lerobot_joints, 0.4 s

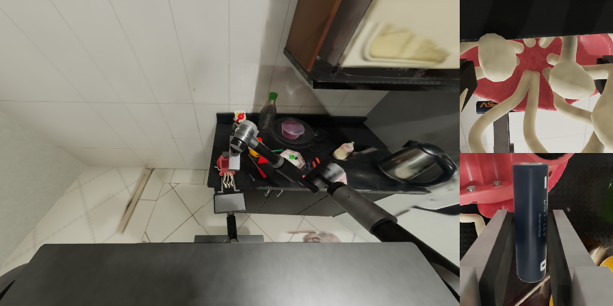R joints 153 -95 -143 -89 25 111 -29, 562 -21 114, 50 1 -87, 87 -4 50, 13. L joints -71 -107 150 -70 125 71 73, 471 8 24, 99 9 7, -9 100 0, 52. Torso joints 550. Base. Head 0 52. Camera 146 1 665, 63 -1 -78, 0 -100 0
{"right_j1.pos": 152.9, "right_j2.pos": -95.0, "right_j3.pos": -142.5, "right_j4.pos": -88.7, "right_j5.pos": 25.1, "right_j6.pos": 111.0, "right_j7.pos": -28.9, "right_grip.pos": 15, "left_j1.pos": -70.5, "left_j2.pos": -107.1, "left_j3.pos": 149.7, "left_j4.pos": -69.7, "left_j5.pos": 125.4, "left_j6.pos": 71.4, "left_j7.pos": 73.5, "left_grip.pos": 63, "t1.pos": 549.6, "forward.pos": 0.0, "left.pos": 0.0, "turn_left.pos": 0.0, "pan.pos": 0.0, "tilt.pos": 51.5}

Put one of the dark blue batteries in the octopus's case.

{"right_j1.pos": 150.1, "right_j2.pos": -97.9, "right_j3.pos": -145.0, "right_j4.pos": -85.9, "right_j5.pos": 20.0, "right_j6.pos": 105.6, "right_j7.pos": -34.4, "right_grip.pos": 0, "left_j1.pos": -70.5, "left_j2.pos": -107.1, "left_j3.pos": 149.7, "left_j4.pos": -69.7, "left_j5.pos": 125.4, "left_j6.pos": 71.4, "left_j7.pos": 73.5, "left_grip.pos": 14, "t1.pos": 549.6, "forward.pos": 0.0, "left.pos": 0.0, "turn_left.pos": 0.0, "pan.pos": 0.0, "tilt.pos": 51.5}
